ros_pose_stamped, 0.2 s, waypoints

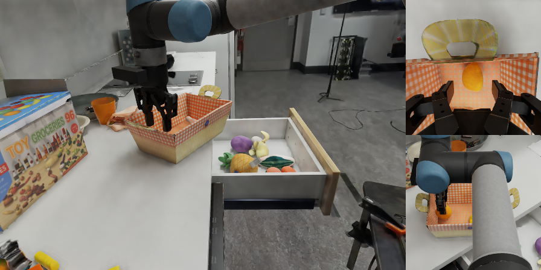R 737 -64 280, 1 1 -100, 96 -27 0, 56. Camera 379 456 557, 36 -81 -45, -92 -39 -4
pose: {position: {x: 0.7374, y: -0.0641, z: 0.2804}, orientation: {x: -0.797, y: -0.603, z: -0.006, w: 0.003}}
gripper: {position: 0.0562}

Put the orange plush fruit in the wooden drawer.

pose: {position: {x: 0.7363, y: -0.0627, z: 0.2396}, orientation: {x: -0.791, y: -0.612, z: -0.005, w: 0.004}}
gripper: {position: 0.0563}
